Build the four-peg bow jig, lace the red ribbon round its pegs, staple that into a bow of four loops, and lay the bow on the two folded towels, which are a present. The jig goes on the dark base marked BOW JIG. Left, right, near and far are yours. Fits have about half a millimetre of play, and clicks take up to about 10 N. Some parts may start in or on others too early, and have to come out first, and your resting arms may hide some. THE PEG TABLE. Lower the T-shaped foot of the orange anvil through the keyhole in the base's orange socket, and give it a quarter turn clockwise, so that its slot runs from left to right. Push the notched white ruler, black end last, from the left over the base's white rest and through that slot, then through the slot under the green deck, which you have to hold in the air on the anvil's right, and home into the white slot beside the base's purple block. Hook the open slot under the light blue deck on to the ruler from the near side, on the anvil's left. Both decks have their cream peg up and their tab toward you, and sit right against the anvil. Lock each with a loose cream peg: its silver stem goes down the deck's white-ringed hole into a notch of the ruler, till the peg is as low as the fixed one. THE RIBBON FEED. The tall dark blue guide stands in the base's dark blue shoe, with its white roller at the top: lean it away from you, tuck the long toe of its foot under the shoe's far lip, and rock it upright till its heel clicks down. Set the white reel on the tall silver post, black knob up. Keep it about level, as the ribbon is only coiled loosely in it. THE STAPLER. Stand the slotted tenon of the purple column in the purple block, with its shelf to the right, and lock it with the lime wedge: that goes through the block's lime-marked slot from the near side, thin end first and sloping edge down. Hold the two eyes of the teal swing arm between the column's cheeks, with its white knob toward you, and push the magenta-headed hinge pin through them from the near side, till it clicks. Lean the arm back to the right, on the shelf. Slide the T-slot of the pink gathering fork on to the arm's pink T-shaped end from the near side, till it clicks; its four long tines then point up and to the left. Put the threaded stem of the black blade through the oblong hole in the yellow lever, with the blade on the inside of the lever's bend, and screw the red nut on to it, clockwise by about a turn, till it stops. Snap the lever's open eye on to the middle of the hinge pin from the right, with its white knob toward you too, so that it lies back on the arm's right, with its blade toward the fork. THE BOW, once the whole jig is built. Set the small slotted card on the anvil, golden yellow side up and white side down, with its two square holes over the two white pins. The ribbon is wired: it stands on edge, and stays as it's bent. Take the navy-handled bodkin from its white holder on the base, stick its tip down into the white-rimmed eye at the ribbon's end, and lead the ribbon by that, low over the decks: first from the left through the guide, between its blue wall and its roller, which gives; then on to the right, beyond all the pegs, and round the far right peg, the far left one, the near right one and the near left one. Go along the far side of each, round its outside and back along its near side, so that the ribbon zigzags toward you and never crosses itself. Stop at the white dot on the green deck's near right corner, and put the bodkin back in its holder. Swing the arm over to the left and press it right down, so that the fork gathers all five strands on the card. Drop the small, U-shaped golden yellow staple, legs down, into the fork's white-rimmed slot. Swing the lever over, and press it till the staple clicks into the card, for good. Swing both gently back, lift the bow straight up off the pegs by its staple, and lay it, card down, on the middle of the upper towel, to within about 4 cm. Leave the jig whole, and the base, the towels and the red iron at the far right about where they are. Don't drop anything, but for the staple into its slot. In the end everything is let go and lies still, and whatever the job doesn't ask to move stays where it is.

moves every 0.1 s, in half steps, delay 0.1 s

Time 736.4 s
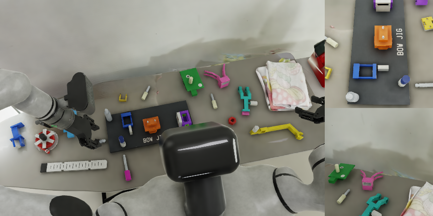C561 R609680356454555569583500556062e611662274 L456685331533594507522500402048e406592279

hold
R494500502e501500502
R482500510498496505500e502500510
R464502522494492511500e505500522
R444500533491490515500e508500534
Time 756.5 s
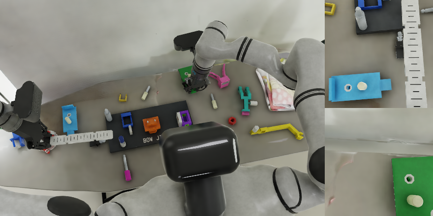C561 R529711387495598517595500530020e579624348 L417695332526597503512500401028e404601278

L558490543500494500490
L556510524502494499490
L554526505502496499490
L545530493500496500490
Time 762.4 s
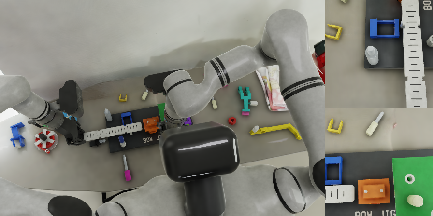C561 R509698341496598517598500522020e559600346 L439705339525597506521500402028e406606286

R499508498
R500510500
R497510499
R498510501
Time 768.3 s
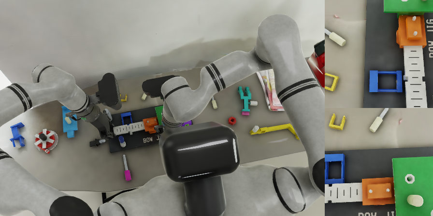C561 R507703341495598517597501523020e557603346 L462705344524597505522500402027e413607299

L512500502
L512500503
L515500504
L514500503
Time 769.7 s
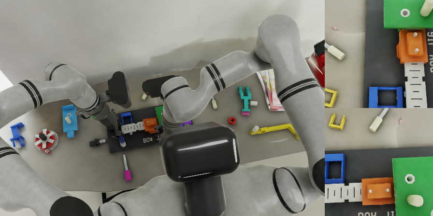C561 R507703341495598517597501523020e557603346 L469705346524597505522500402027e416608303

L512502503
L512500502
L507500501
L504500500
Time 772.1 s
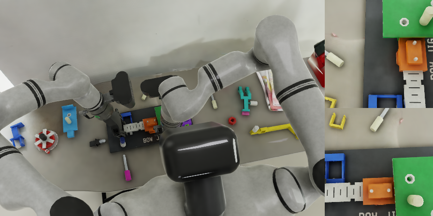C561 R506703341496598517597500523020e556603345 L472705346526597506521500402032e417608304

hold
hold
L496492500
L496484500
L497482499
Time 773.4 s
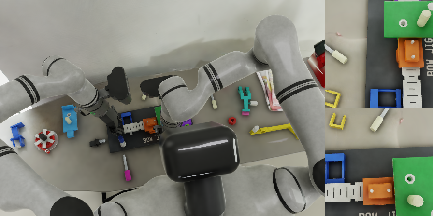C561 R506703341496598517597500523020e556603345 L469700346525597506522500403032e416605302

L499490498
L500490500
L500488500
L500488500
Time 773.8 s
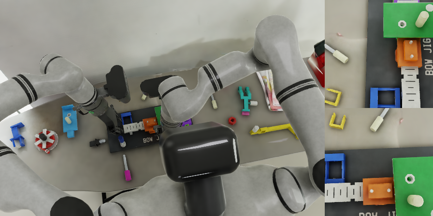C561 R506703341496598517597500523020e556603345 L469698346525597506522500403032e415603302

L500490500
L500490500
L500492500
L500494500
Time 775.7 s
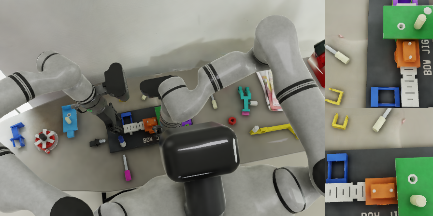C561 R506703341495598517597501523029e556603345 L469696346525597506522500402032e415602301

R500468496
R501478497
R501478497
R502474495
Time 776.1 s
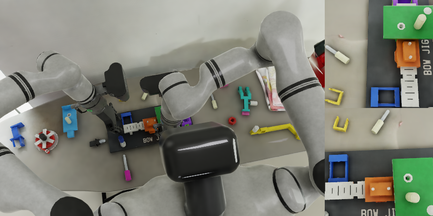C561 R506698340496598517597500523029e556601345 L469696346525597506522500402032e415602301

R500470496
R500478496
R499488498
R501496497
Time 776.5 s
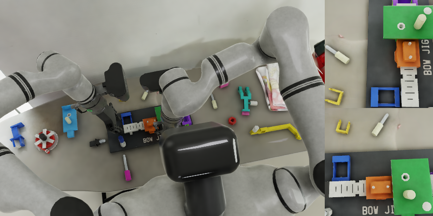C561 R506693339496598517597500522029e557597345 L469696346525597506522500402032e415602301

hold
hold
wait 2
R508496503e511500504
R529488516496500502500e545500513
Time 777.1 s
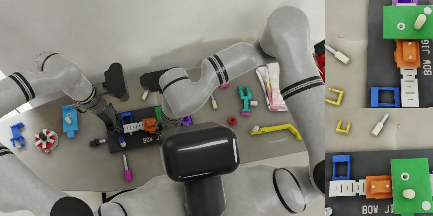C561 R507693339496598517597500523029e559597345 L469696346525597506522500402032e415602301

R563480534495500504500e591502519
R597474547496502506500e632504517
R623476551e649502503
R636480548502506499500e649500486
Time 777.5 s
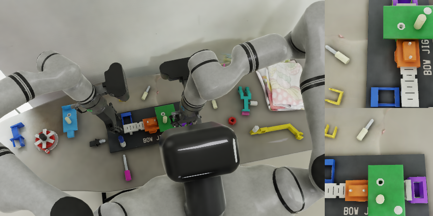C561 R520688345492599514597504525029e576597347 L469696346525597506522500402032e415602301

R638486536505506496500e633498471
R619492523504504494500e605496465
R580496513502504495500e565496474
R535498505e526498489
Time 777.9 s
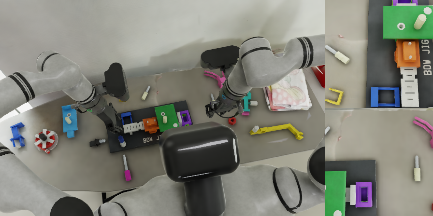C561 R544686351495598517597501524029e599597343 L469696346525597506522500402032e415602301

R509500500
hold
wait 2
L507504510504486494493
L512506523509474490493
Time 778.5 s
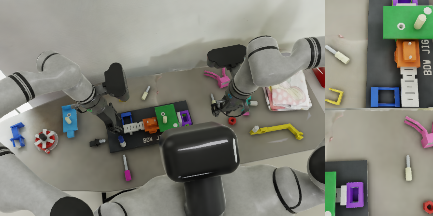C561 R547685351496598517597500523029e602597342 L469696346526596507524500403031e415602301

L512506528510468489495
L512506528510468489500
L512508528510468489500
L510508528510468487500
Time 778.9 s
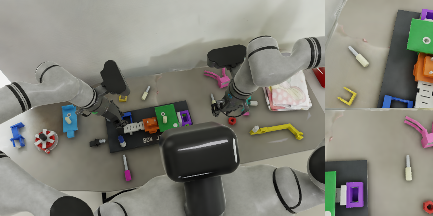C561 R547685351496598517597500523029e602597342 L472696351531593520545504411025e413603298

L512506528510468487500
L511508526510468489500
L514506527510470489500
L514508527510470489500
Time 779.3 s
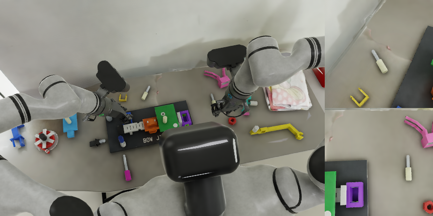C561 R547685351496598517597500523029e602597342 L475697357532588534566505425025e411605296

L516508526510470489500
L517508523510470489500
L510506513507484495500
L510508509505488496500
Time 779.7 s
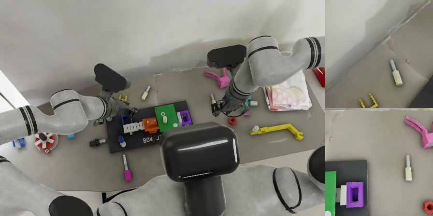C561 R547685351496598517597500523029e602597342 L478698363530583547581504442025e411611297

L509506516506480493500
L512508512508482492500
L509506505504490494500
L506506504502490495500
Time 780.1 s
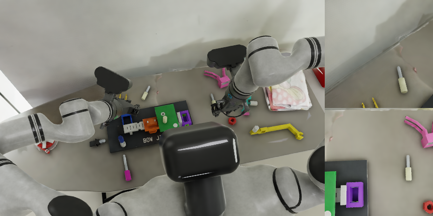C561 R547685351496598517597500523029e602597342 L479699366528580554587503451025e412618297

L507504510502486495500
L510506509504486494500
L511504510504486494500
L507506506503490497500
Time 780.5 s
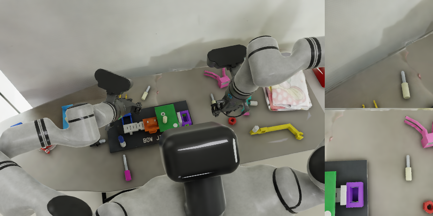C561 R547685351496598517597500523029e602597342 L480699368525577559592501460025e413623297

L505504502
hold
hold
hold
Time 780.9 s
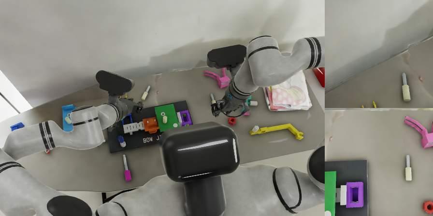C561 R547685351496598517597500523029e602597342 L481700368524576560593500463025e414626297

L510518522
L518532547
L523528542
L525526533
L521528528
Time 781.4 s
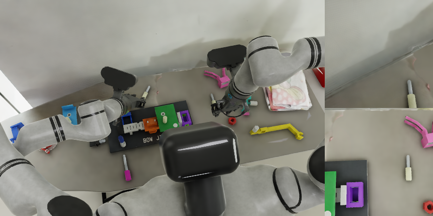C561 R547685351496598517597500523029e602597342 L482704375523576560593500464025e418630301

L518522523
L517518519
L511516515
L509514511
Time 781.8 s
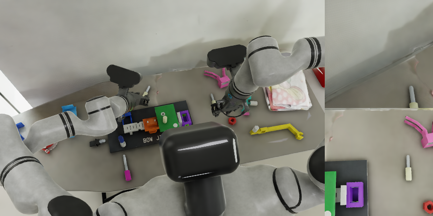C561 R547685351496598517597500523029e602597342 L485710381524576560593500464025e422633304

L508508508
L505508507
L506508508
L506510508
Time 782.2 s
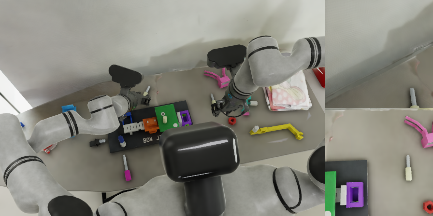C561 R547685351496598517597500523029e602597342 L486712382524576560593500464025e423634305

L508510508
L506510508
L504506505
L504502500
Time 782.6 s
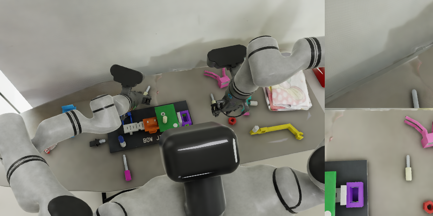C561 R547685351496598517597500523029e602597342 L487714384524576560593500463025e425635306

L502500499500500500474
L502500499500500500474
L502500499500500500486
L503500501500500500489
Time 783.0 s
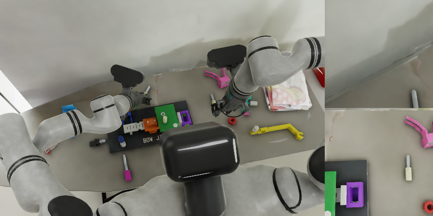C561 R547685351496598517597500523029e602597342 L487714384524576560593500463011e425635306

L500500500500500500489
L500500500500500500489
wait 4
L501472497497502499490
L502446495496502495490
L509438490488504488490
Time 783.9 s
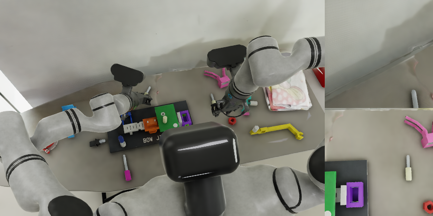C561 R547685351496598517597500523029e602597342 L487713383525577559593499463011e425634306

L512454473479504481490
L516458471474504476490
L515464469474504476490
L518462471474502476490
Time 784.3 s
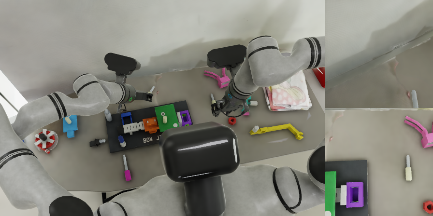C561 R547685351496598517597500523029e602597342 L491702377538581545589480460011e420621307

L521466467474504476490
L522468466474504474490
L521472463472504475490
L522472460472506475490
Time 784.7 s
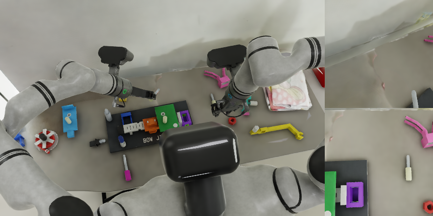C561 R547685351496598517597500523029e602597342 L495695370553580529583458462011e419619306

L525472461472506475490
L525472461472506475490
L526470460472508475490
L526468460474508474490
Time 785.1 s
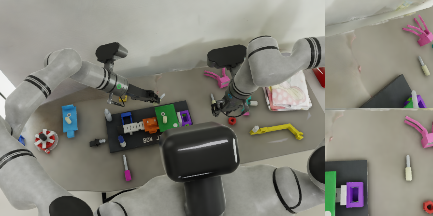C561 R547685351496598517597500523029e602597342 L499689364566574513574440468011e420622306

L528468459474506474490
L517482475453476483490
L509494492432450495490
L503498501428442501490
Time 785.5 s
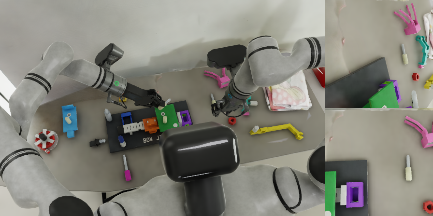C561 R547685351496598517597500523029e602597342 L503684357577564498564423499011e423625308

L502496504429440502490
L500498504429440502490
L501496502430440500490
L501496502430440500490
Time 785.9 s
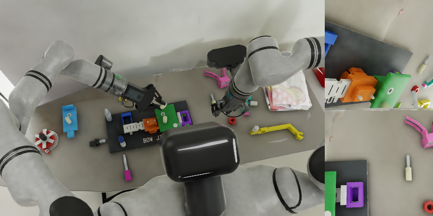C561 R547685351496598517597500523029e602597342 L503684357577564498553438558011e424622310

L499498503429440502490
L500496504429440502490
L501496506431440502490
L500502504461466500490
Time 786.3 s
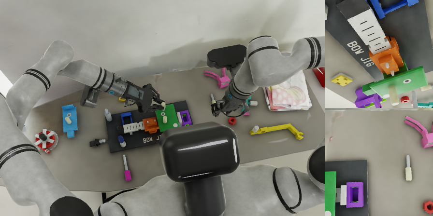C561 R547685351496598517597500523029e602597342 L503684357577564498511490599011e423619310

L501508502493494499490
L501514502
L501516497
L501512497
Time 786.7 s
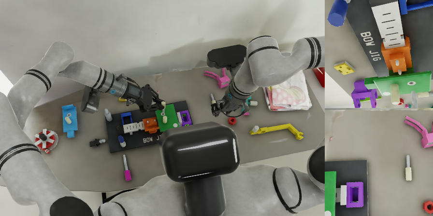C561 R547685351496598517597500523029e602597342 L503685357577564498502500600011e424619310

L500506500
hold
hold
hold
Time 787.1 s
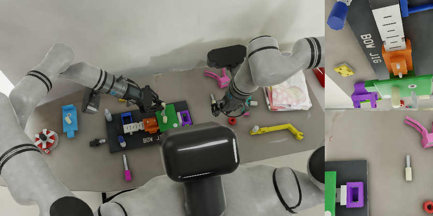C561 R547685351496598517597500523029e602597342 L503687357577564498502500600011e424620310

hold
L498500501499500503490
hold
L498504501
L498510501
L498516501
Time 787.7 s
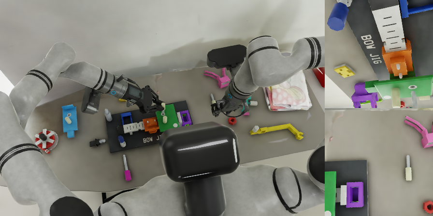C561 R547685351496598517597500523029e602597342 L503687357576564498503500600011e424620311

L500516500
L500514500
L500508500
L500504500
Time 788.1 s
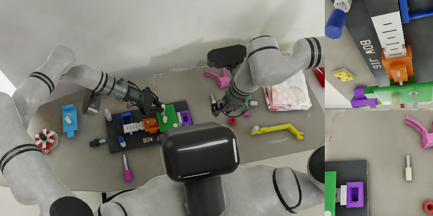C561 R547685351496598517597500523029e602597342 L503690357576564498503500600011e425621311

hold
hold
L500512500
L500520500
L499522498
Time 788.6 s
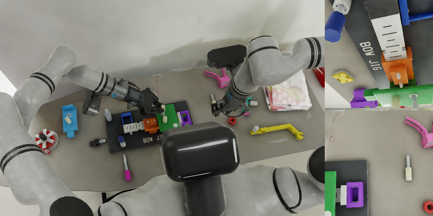C561 R547685351496598517597500523029e602597342 L503691357576565498503500600011e425622311

L499516498
L500512500
L500512500
L500512500
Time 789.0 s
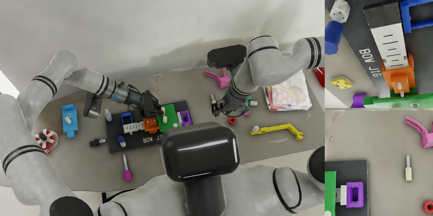C561 R547685351496598517597500523029e602597342 L503694357576565498503500600011e426624311

L500512500
L499510498
L499506498
hold
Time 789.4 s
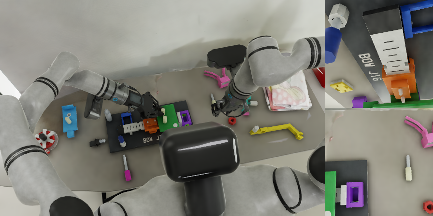C561 R547685351496598517597500523029e602597342 L503696357576565498503500600011e426625311

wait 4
L500502500501500502514
L500502500501500502508
L498502501499500503505
L501496502
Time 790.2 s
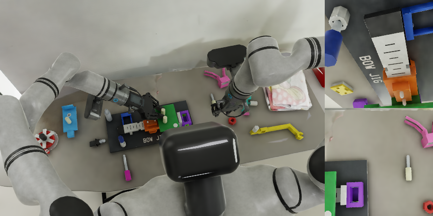C561 R547685351496598517597500523029e602597342 L503697357576565498503500600020e426625311

L503496501
hold
L486486502
L470472502
